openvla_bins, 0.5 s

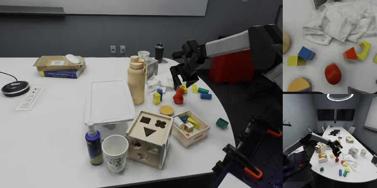R 209 -32 911, -28 42 86, 89 -21 40, 73. Camera 588, 4 -83 -56

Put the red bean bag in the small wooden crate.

128 130 131 129 127 127 251
